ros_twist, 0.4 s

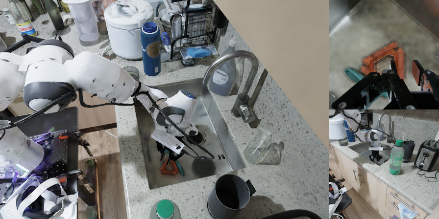R 588 -142 -103, -33 -29 -90, -66 76 0, 30. Camera 472 -564 822, 16 60 -79, 97 -25 0

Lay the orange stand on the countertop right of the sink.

twist: {linear: {x: -0.002, y: -0.001, z: -0.016}, angular: {x: 0.00, y: 0.00, z: 0.00}}
gripper: {position: 0.030}
